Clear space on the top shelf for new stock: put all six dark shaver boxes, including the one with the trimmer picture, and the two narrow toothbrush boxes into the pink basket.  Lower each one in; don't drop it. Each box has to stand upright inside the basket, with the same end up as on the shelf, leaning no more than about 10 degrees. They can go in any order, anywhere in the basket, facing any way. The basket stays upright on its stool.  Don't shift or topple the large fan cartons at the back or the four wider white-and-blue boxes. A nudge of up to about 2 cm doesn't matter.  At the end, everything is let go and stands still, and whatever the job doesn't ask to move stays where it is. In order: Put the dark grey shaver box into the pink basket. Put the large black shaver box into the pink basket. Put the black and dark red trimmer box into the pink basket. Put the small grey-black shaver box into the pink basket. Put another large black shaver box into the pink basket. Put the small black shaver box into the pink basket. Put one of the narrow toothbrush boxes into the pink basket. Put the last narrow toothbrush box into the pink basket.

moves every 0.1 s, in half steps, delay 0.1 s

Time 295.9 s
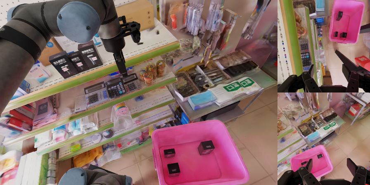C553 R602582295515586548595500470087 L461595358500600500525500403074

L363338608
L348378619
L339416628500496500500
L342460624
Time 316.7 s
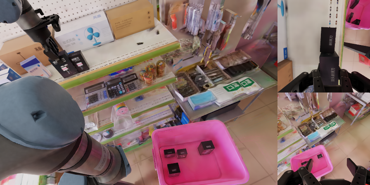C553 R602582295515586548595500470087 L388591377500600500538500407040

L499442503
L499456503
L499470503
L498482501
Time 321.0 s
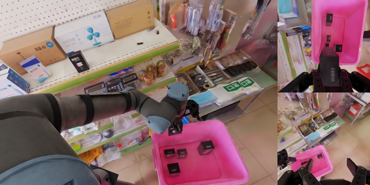C553 R602582295515586548595500470087 L521686323500600499515499401040

L649682475500508500490
L639690477500506500490
L631696479
L619704480
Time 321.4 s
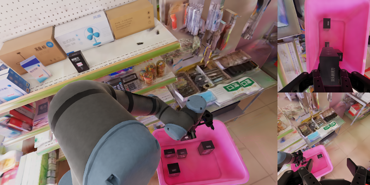C553 R602582295515586548595500470087 L539708320500600499512499401040

L608710481502502499490
L595716482
L583720484
L568726486
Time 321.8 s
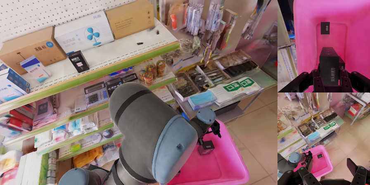C553 R602582295515586548595500470087 L552733318500600500511500401040

L554728488
L540732490
L527734492
L517726494
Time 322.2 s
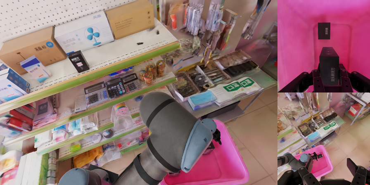C553 R602582295515586548595500470087 L558760317500600500511500401040

L508720494
L503702496
L500688496
L498666496
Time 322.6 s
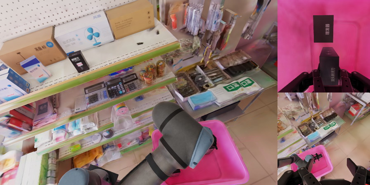C553 R602582295515586548595500470087 L560786317500600500511500401040

L498648496
L498624496
L499604498
L499580498
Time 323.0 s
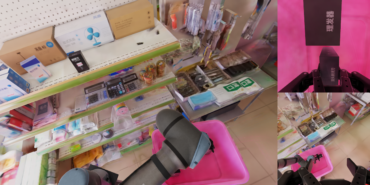C553 R602582295515586548595500470087 L559803317500600500511500401040

L499560498
L499542498
L499530498
L499520498
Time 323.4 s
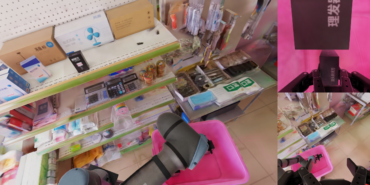C553 R602582295515586548595500470087 L559810317500600500511500401040

L499514498
L499508498500500500521
L500506500500500500521
L500504500500500500521
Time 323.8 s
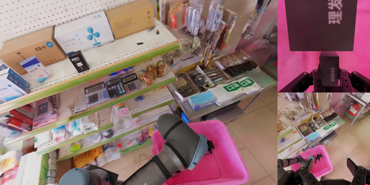C553 R602582295515586548595500470087 L559811317500600500511500401040

L500502500500500500521
L499502498500500500515
hold
hold
